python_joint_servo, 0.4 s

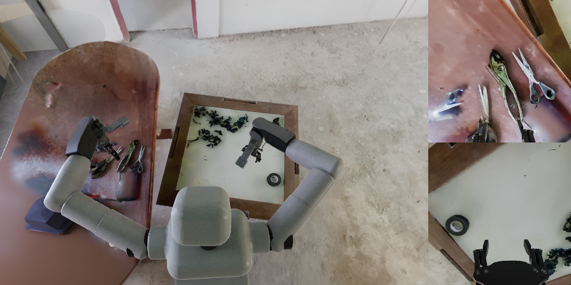R joints 113 44 -130 -91 14 -11 67, 434 -229 163, 0 0 -100, 65 76 0, 69. L joints -116 58 134 -68 -38 50 -69, 456 475 197, -2 2 -100, -64 -77 0, 59. Camera -99 -10 1314, 48 -2 -88, -5 -100 0
right.servo_j([1.966, 0.765, -2.271, -1.591, 0.241, -0.198, 1.161])
right.gripper.move(0.069)
left.servo_j([-2.023, 1.018, 2.339, -1.192, -0.656, 0.874, -1.199])
left.gripper.move(0.059)

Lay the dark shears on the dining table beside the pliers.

right.gripper.move(0.070)
left.servo_j([-2.125, 1.066, 2.337, -1.326, -0.613, 0.961, -1.238])
left.gripper.move(0.068)
